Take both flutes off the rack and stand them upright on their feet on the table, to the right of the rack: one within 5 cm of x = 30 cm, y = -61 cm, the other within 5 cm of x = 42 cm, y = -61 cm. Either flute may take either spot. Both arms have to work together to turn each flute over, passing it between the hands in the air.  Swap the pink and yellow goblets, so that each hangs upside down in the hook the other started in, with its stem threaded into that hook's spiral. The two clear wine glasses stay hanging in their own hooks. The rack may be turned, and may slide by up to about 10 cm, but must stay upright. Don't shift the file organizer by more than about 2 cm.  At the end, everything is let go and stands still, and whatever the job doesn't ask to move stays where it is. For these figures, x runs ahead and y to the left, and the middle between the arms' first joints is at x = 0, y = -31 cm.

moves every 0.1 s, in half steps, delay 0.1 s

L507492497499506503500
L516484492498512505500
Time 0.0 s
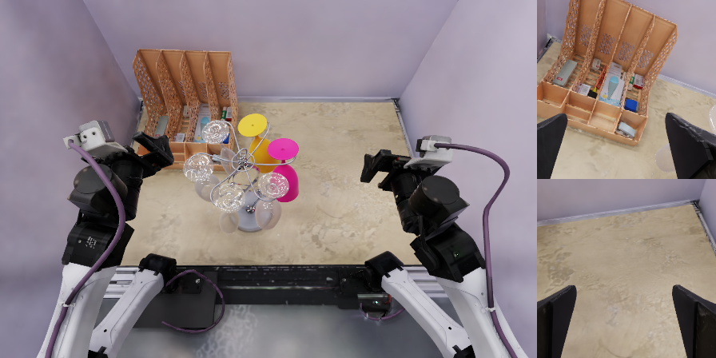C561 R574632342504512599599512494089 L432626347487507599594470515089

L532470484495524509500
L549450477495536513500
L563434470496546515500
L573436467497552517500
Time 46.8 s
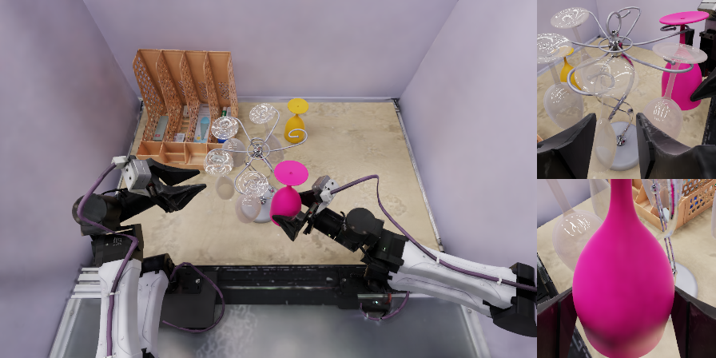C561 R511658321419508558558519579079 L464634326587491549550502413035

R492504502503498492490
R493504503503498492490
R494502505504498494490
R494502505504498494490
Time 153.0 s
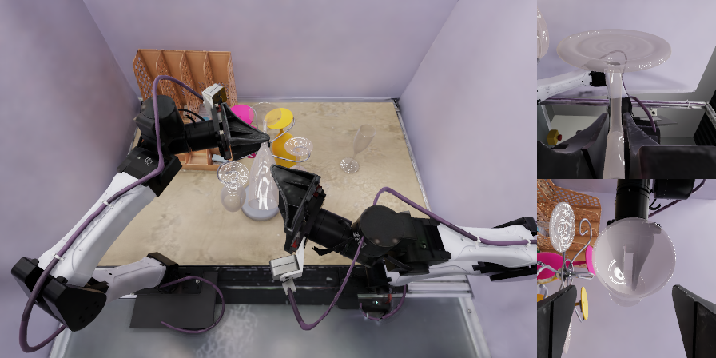C561 R503608309411506546493400500089 L502606334597502522501400502011

R477490502497494508500
R478488504495496509500
R479486503496496511500
R483486501496496511500
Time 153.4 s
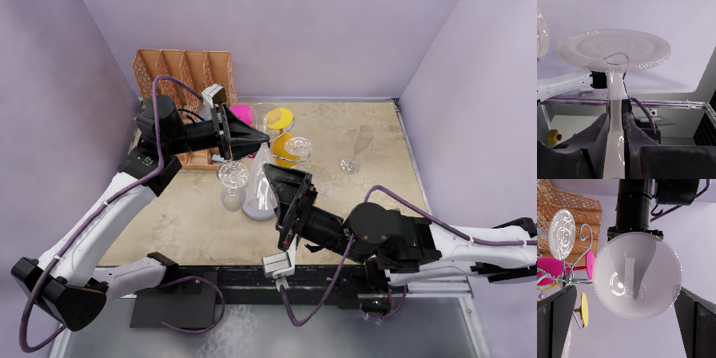C561 R500608310411506545493400500089 L502606334597502522501400503011

R488486499497496508500
R495486498497496508500
R496488497497496508500
R496490497497496508500
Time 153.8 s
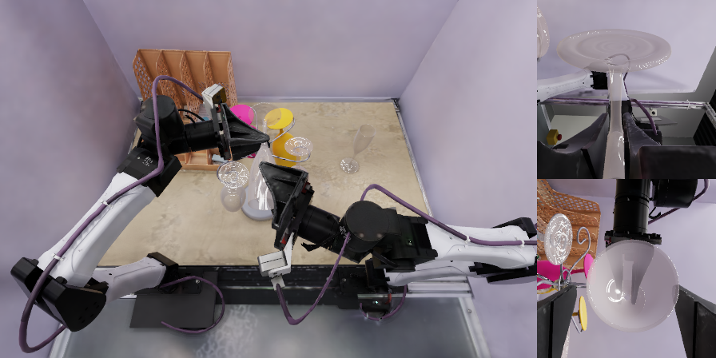C561 R498608310411506545494400500089 L502606334597502522501400503011

R496492497497496508500
R497492499496498506500
R497496499
hold
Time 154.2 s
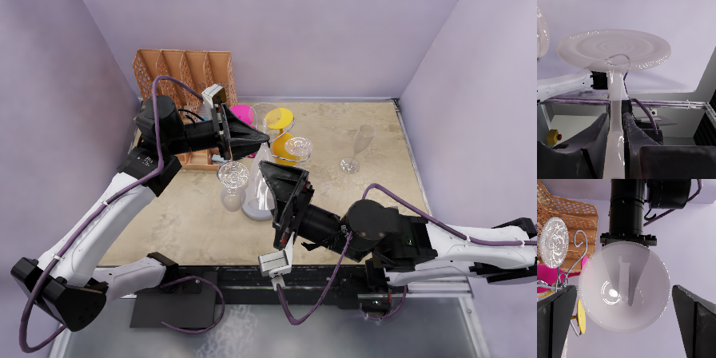C561 R498606310410504544496400500089 L502606334597502522501400503011

hold
hold
hold
hold
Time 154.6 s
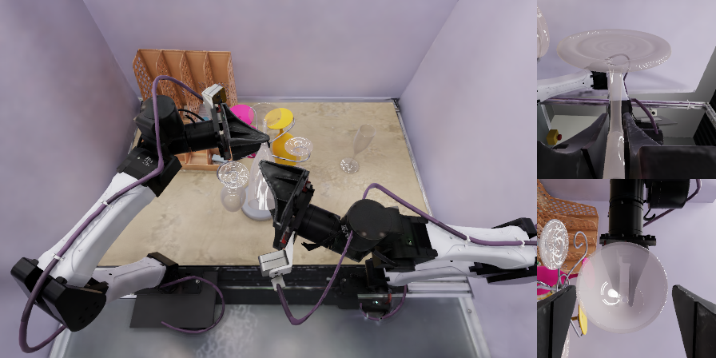C561 R498606310410503544497400502089 L502606334597502522501400503011

R500502500500500500460
R500502500500500500460
R500502500500500500460
R500502500502500499487
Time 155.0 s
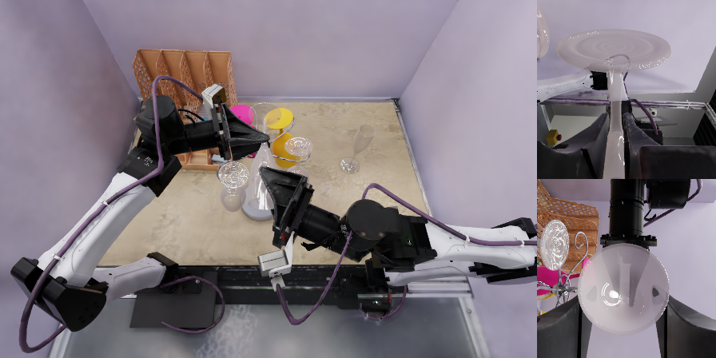C561 R498606310410503544497400502051 L502606334597502522501400503011

R500502500502500499488 L500500500500500500529
R500502500502500499488 L500500500500500500529
L500500500500500500526
hold
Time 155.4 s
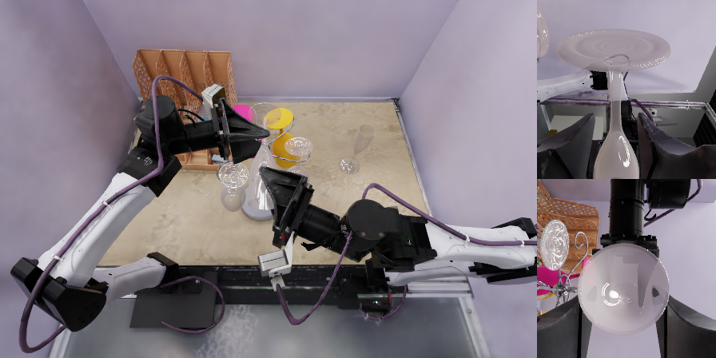C561 R498606310410503544497400502051 L502606334597502522501400503038

hold
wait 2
R516500515497504504490 L480498494
R533498527492508506490 L459496489
R554496543485514511490 L434494478
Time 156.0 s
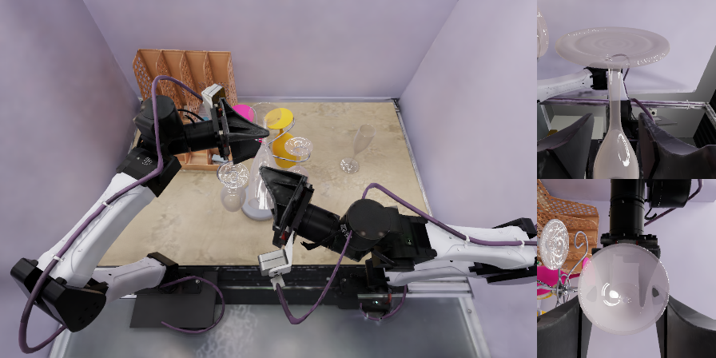C561 R498606311410503544497400502051 L501605334597501523501400502039

R571496550479518517490 L416498473
R570504549476516516490 L420508472493506503500
R566518546474516515490 L423516468489508505500
R560530542471514514490 L424520466487512504500
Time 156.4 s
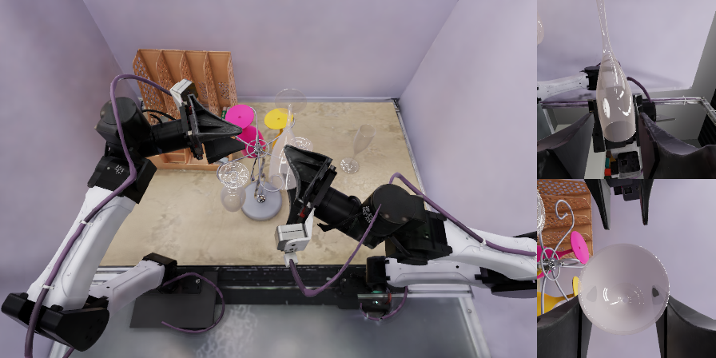C561 R509602320416497554509401508051 L488600331596498527499400496039

R557538539470512512490 L423520464487512504500
R560544542468514516490 L432518464486514502500
R564546541465514519490 L446518466486514502500
R550546531468510516490 L463520473485516501500
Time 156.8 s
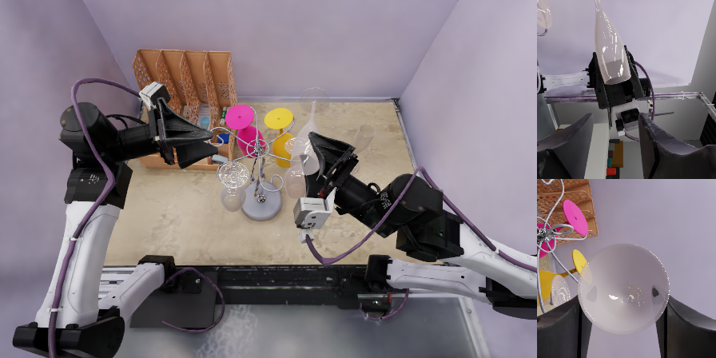C561 R520604328423496563520404518051 L475599327596499528500400496039

R549552528467510518490 L479522484485514501500
R547560529465510519490 L491522491485512501500
R535560523468508516490 L496518500487508500500
R539562526467510518490 L497518504488504499500
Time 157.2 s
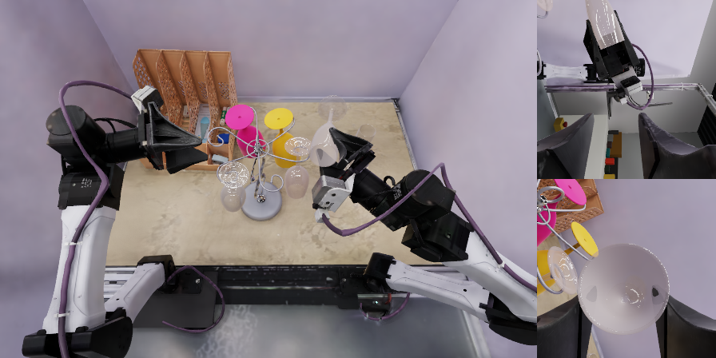C561 R531609335430496572533409527051 L472599324597500524501400497039

R538566524464510522490 L496516506489504501500
R532562520469506519490 L497516508489502501500
R537566522466510521490 L497516508491502500500
R534568519465508524490 L497512508493500499500
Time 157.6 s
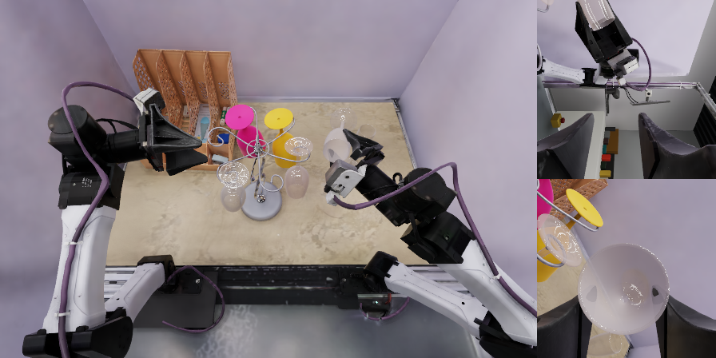C561 R539615340438499578544417534051 L472600323597501523501400501039

R526564517470506521490 L498508505
R529572519466508523490 L499504503
R529576519465508524490
R523562516468506522490
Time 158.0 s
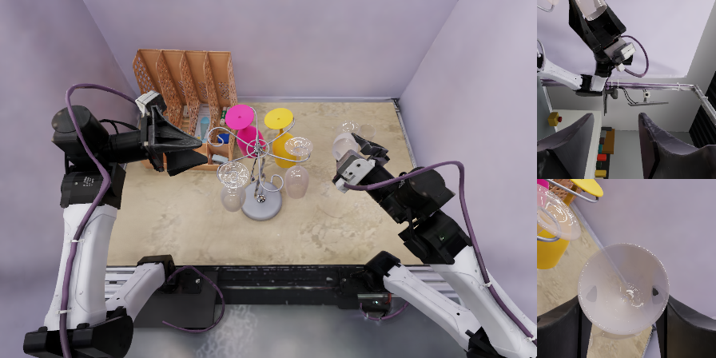C561 R545623344444503583555427540051 L471601324597501522500400503039

R529568519467510524490
R528572518466510525490
R522568514468506522490
R530568517467510524490
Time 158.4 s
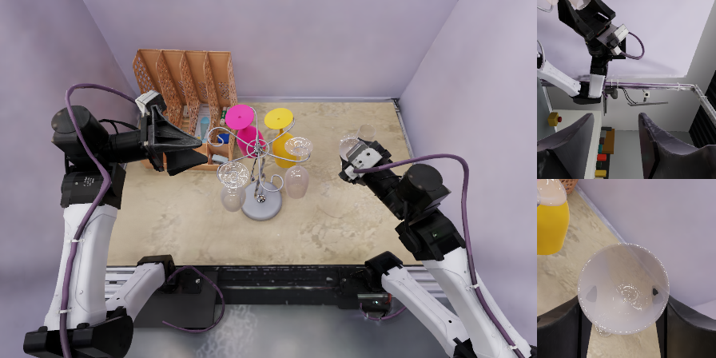C561 R552632348451509587566439544051 L471601324597501522500400503039

R529570515466510527490
R524566513469508524490
R529570515467510524490
R531570514464510526490
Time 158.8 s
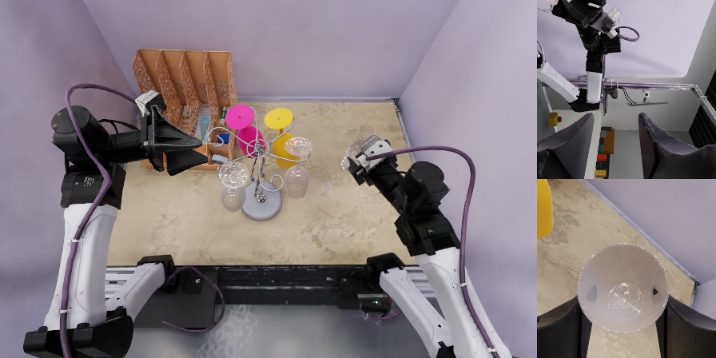C561 R559639351458514589576452544051 L471601324597501522500400503039

R523564511468508522490
R530572512465510524490
R531578510462510527490
R525566506466508523490
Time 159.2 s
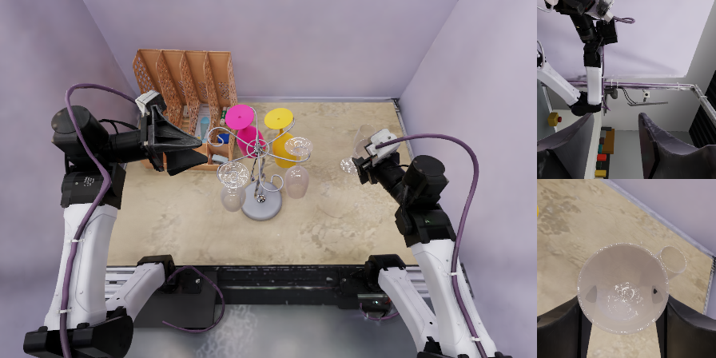C561 R566647355463522590583466543051 L471601324597501522500400503039

R534568506464512526490
R534572506460510528490
R525560501467508524490
R532566502466510525490
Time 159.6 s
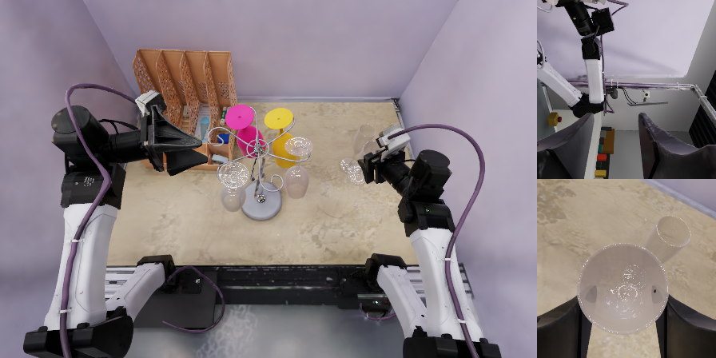C561 R574655357468532589590481539051 L471601324597501522500400503039

R527560500467508524490
R521550499473506522490
R514556498477504517490
R497548493486498513490
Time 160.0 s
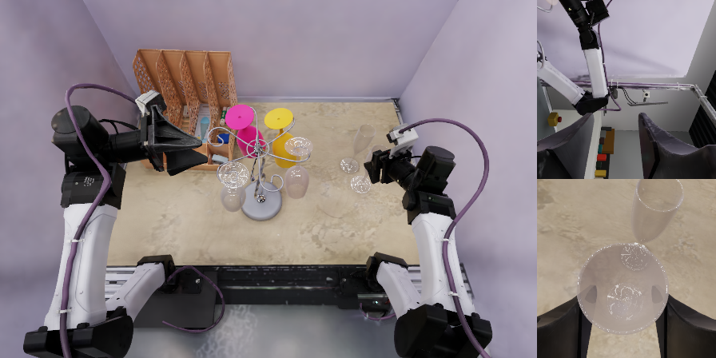C561 R581664359472541587594494534051 L471601324597501522500400503039

R489546492490496511490
R492548493491498509490
R493534495493498508490
R494528496496498506490
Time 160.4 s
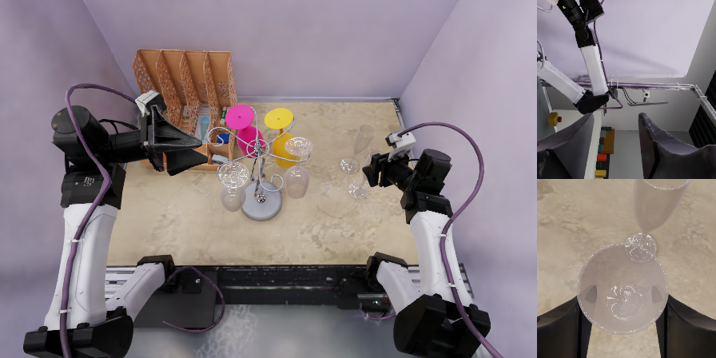C561 R581669359471544585594498534051 L471601324597501522500400503039

R494524496496498506490
R492528497496498506490
R491530495496498506490
R491532495496498506490
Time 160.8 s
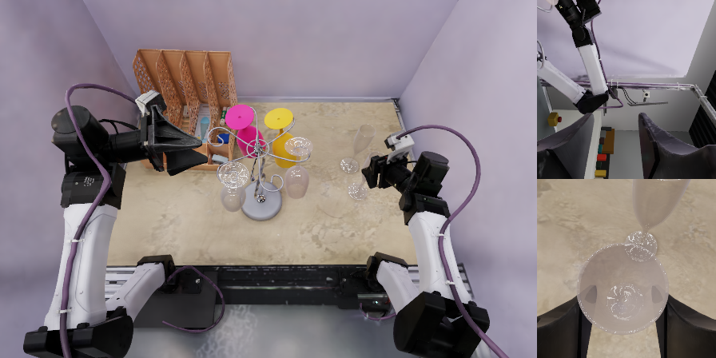C561 R581672359471544585594498534051 L471601324597501522500400503039

R491528495496498506490
R491520495496498506490
R491514495496498506490
R491512495495498504490
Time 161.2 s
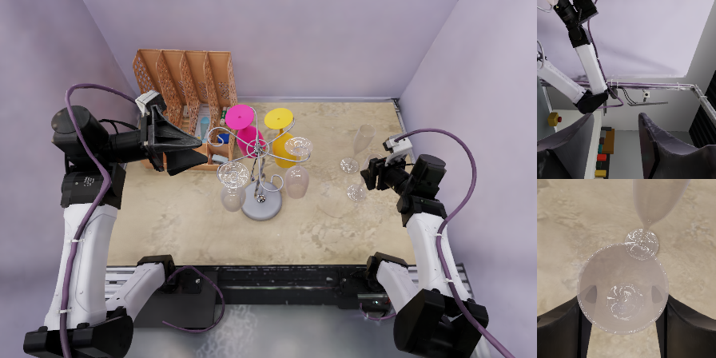C561 R581674359471544585594498533051 L471601324597501522500400503039

R490514494495498504490
R492514493494498505490
R493514495495498504490
R494510496495498504490
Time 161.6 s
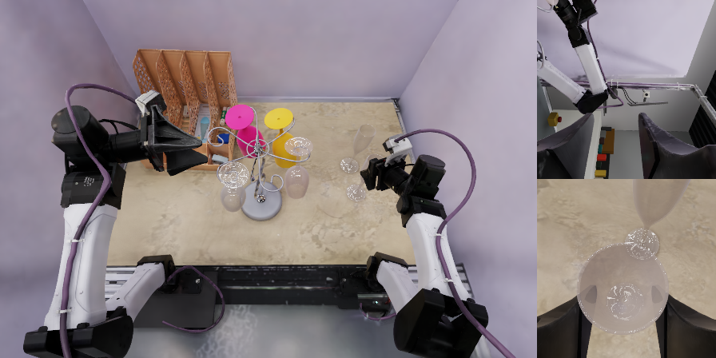C561 R581675359470544585594499533051 L471601324597501522500400503039

R494508496
R496504497
R498502496
R499504498
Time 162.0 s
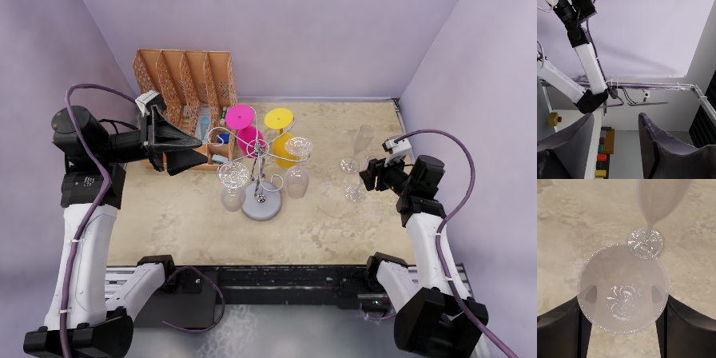C561 R580675358469544584594500534051 L471601324597501522500400503039

hold
hold
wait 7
R499502498500500500539
R499502498500500500539
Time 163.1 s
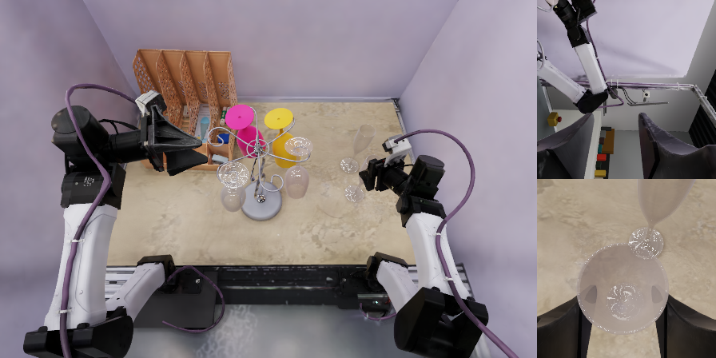C561 R580675358469544584594501534054 L471601324597501522500400503039

R499502498500500500532
hold
hold
hold
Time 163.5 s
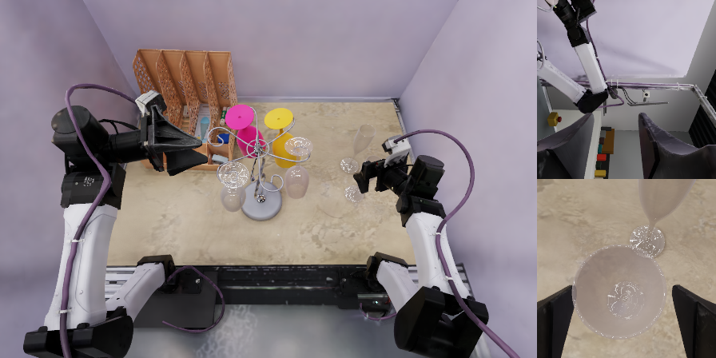C561 R580676358469545584594501534089 L471601324597501522500400503039

R500496500
R507488486
R513480472
R520466448
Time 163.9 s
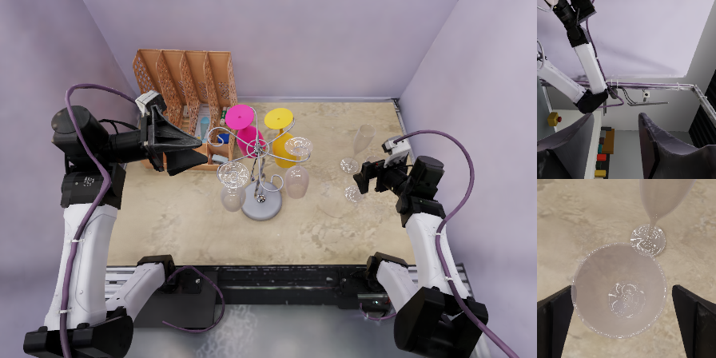C561 R580676357469545584594502534089 L471601324597501522500400503039

R522460434
R514466445
R500446445501492497500
R491428444501490497500
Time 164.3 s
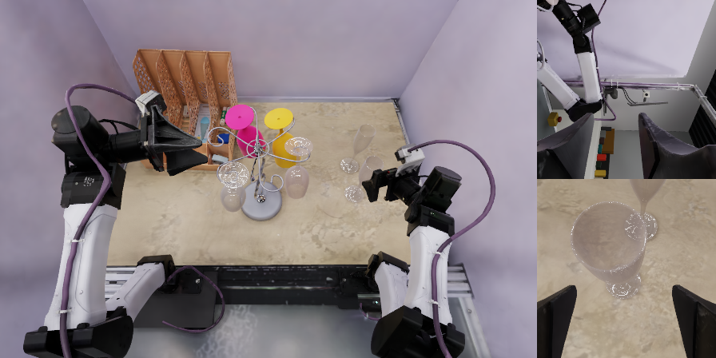C561 R584673349472544585595503530089 L471601324597501522500400503039

R489422450501490497500
R488426457503492496500
R484458472499490498500
R487480482497492499500
